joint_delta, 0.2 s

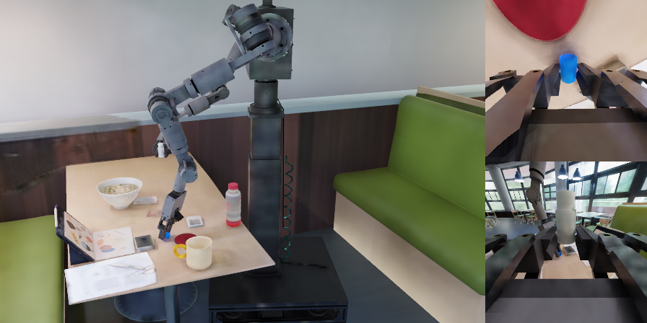R joints 118 -85 -101 -43 -68 -66 68, 502 0 273, 8 99 -10, 100 -9 0, 26. L joints 29 72 58 -81 2 34 38, 471 270 25, 30 -15 -94, 44 90 -1, 23. Torso joints 171. Base. Camera 224 1920 934, -4 -94 -34, -100 4 0

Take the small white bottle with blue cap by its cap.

R500500500500500500500496 L475487504452492520508495 B500500500
